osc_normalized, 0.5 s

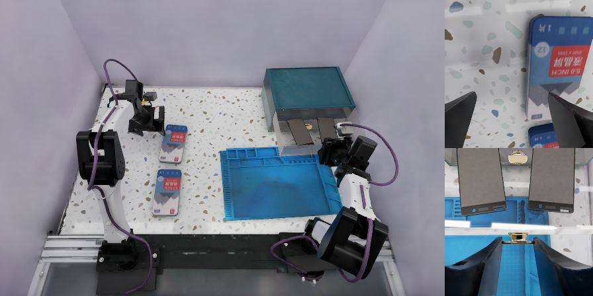R 299 -409 132, 86 0 -52, 0 -100 1, 39. L 465 244 73, 33 -19 -92, -16 -98 15, 86. Camera -158 30 957, 51 -6 -86, -8 -100 2

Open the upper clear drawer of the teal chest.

[-0.049, -0.020, 0.017, -0.001, -0.011, -0.014, 0.43, 0.000, 0.000, 0.000, 0.000, 0.000, 0.000, -1.00]
